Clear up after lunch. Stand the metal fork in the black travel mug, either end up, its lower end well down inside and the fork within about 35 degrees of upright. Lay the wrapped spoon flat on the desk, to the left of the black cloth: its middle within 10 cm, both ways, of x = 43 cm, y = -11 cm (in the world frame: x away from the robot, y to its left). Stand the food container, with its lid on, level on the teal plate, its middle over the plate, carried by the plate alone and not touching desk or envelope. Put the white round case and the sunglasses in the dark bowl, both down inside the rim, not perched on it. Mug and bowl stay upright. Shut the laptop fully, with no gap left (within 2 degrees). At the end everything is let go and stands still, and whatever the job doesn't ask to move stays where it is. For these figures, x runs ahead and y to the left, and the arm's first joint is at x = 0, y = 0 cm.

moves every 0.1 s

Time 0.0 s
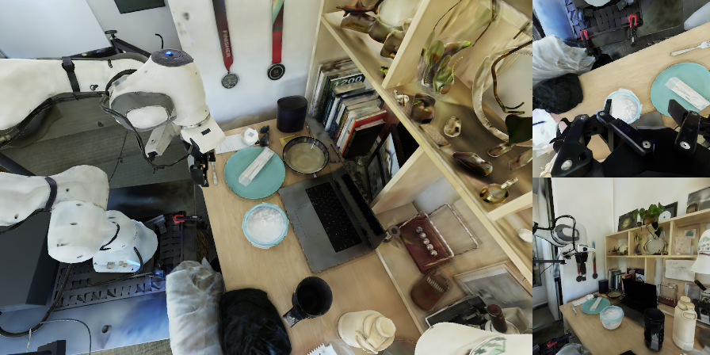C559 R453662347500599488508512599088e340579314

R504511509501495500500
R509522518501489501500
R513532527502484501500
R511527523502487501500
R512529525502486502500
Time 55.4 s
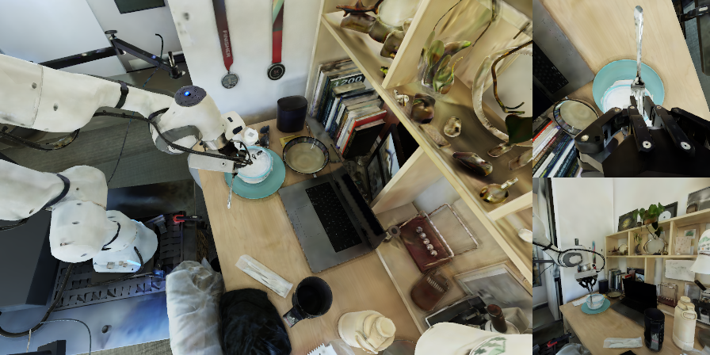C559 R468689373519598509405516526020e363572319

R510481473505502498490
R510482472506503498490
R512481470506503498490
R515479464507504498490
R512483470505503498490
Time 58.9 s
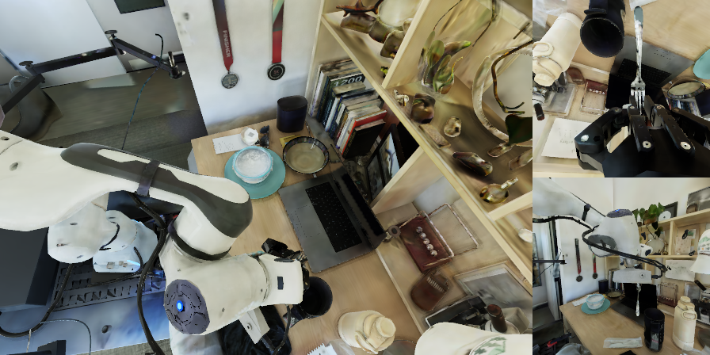C559 R516660286554578533440507580020e377571305

R530485474508500496490
R527487479507499497490
R526488482506498497490
R524488486505498497490
R523488488505498496490
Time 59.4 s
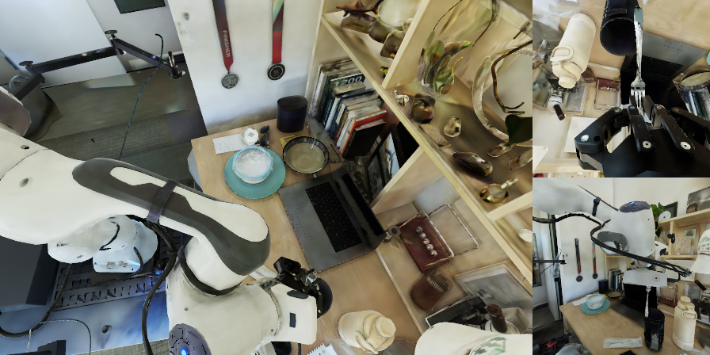C559 R522658276557575534446503584020e385572305

R520489491505497496490
R518489493504497496490
R516490495504496497490
R514490497503496497490
R513490498503495497490
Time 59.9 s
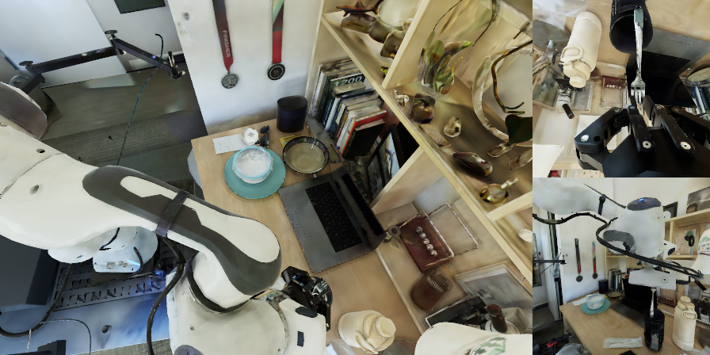C559 R526657271559573534449502586020e390572305

R513490498503495497490
R513490498504496496490
R511490499503495496490
R510491502503495497490
R508491505502494497490
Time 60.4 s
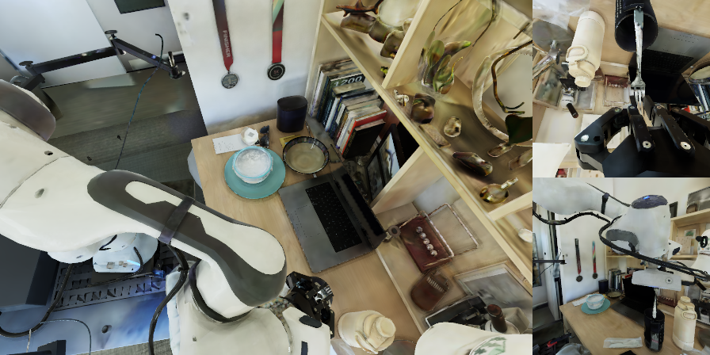C559 R527656268560572534450501587020e392573306

R508491506502494497490
R507492507502494497490
R507492507502494497490
R506493506502495498490
R504496505502497499490
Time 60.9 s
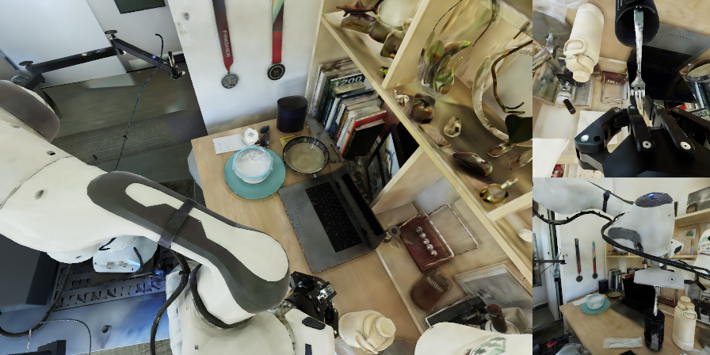C559 R529654269560571537447501585020e393573306

R503499504
R501501503
hold
hold
hold
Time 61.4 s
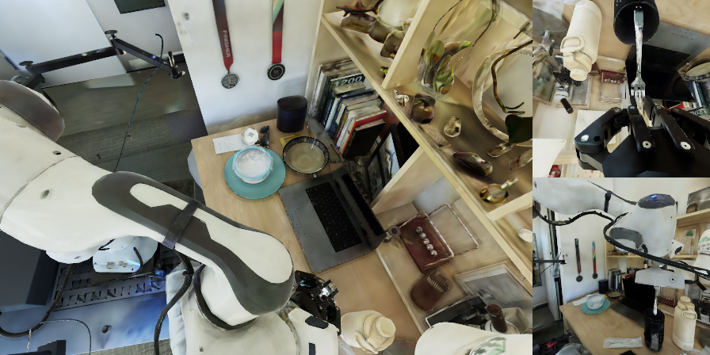C559 R529655270560570539446500584020e395573306

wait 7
R501498503504500493490
R504496505508500486490
R504499506511500481490
R502503505512499480490
R501511503510499482490
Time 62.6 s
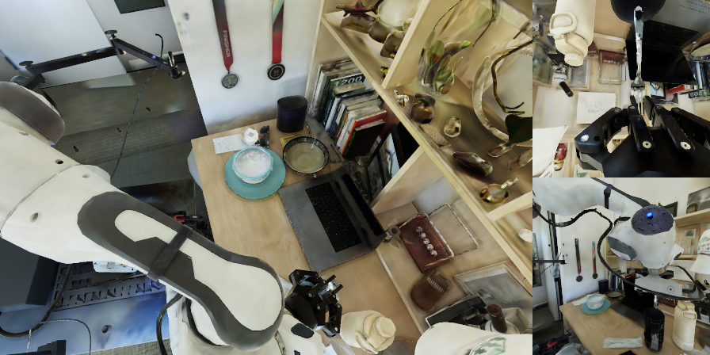C559 R532652272571554545446500584020e395573305

R501519502508500485490
R501533501505500491490
R500545501502500496490
R499544500
R499548499
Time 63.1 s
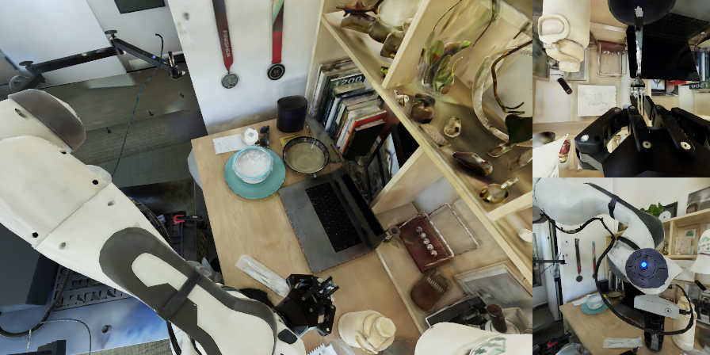C559 R532662273577540549446500584020e402575305

R499549499
R499546499
R498549499
R498549500
R498547500
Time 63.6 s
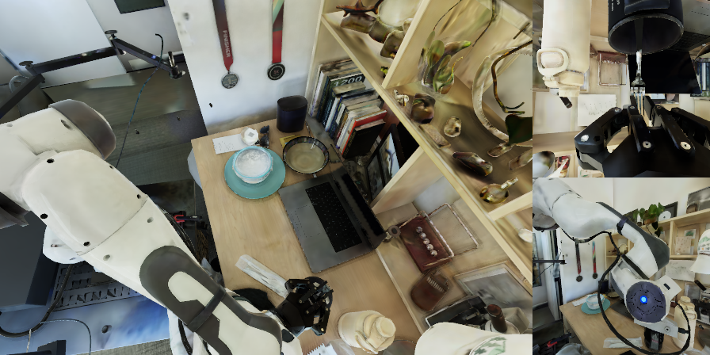C559 R533677273577540549446500584020e411579305

R498535500
R498530500
R499525500
R499523500
R499523500
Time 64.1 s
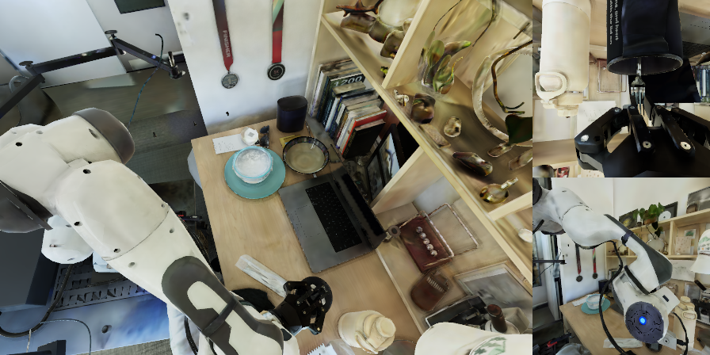C559 R532686273577540549446500584020e417582305

R499521499
R499518499
R500516499
R500515499
R501515499
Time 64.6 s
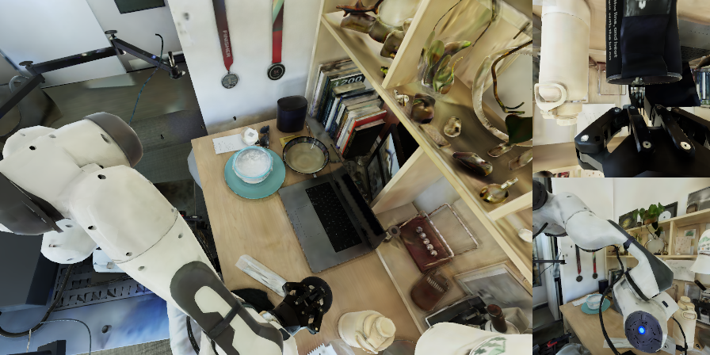C559 R532690273577540549447500584020e420584304

R501515499
R501513499
R501511499
R501508499
R501507499
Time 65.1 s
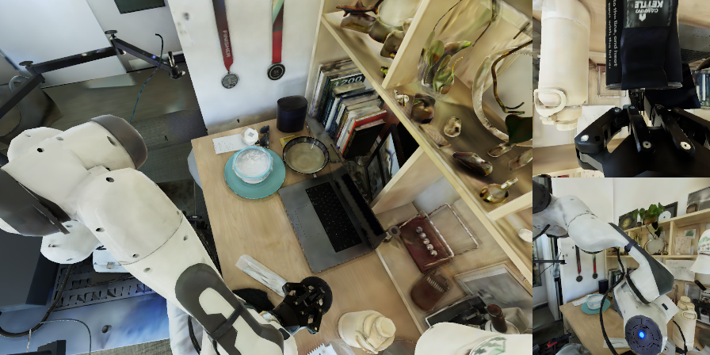C559 R532693273577540549446500584020e422585304

R501506499499499500517
R500504499499499500517
R500502500500500500517
R500501500500500500510
hold
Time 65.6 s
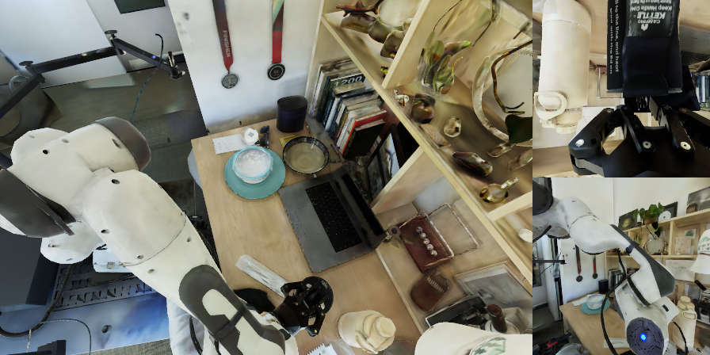C559 R532694273577541549446500584037e422585304

hold
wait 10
R488481493499501501500
R478462486499501503500
R476443492497502506500
R477430501497504509500
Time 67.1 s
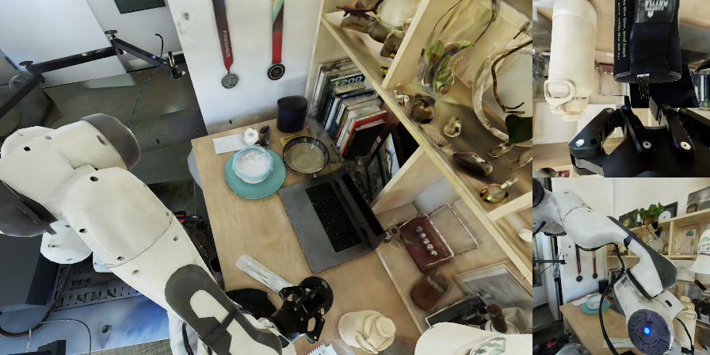C559 R530686269576543548446502584037e417582304

R489441521497506511463
R499457538497506512463
R506476549497506513466
R504492539497504511475
R506498536497504510484
